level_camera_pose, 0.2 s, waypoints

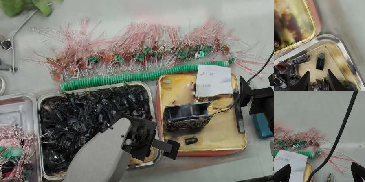R 325 851 333, -13 38 92, 99 -1 15, 90. L 21 944 176, 20 98 2, -35 9 -93, 26. Camera 1022, 0 94 33, 100 0 0
R581713333487538592599499515090 L505736294520598502465509407026

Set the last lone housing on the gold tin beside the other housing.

R581712334487538592599499515089 L504738294501600509453508412026
